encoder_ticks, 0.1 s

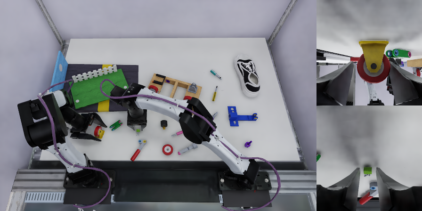R joints 60 145 130 -72 5 60, 226 123 22, 11 1 -99, 0 -100 -1, 29. L joints 21 99 49 -58 24 -50, 192 285 35, -13 -48 -87, 97 -26 0, 62. Camera -181 12 955, 48 2 -88, 1 -100 -2
2733,3694,3524,1231,2107,2733,29,2288,3175,2606,1389,2317,1476,62

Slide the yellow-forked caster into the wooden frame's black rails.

2712,3625,3520,1200,2099,2676,50,2296,3139,2651,1308,2313,1492,62
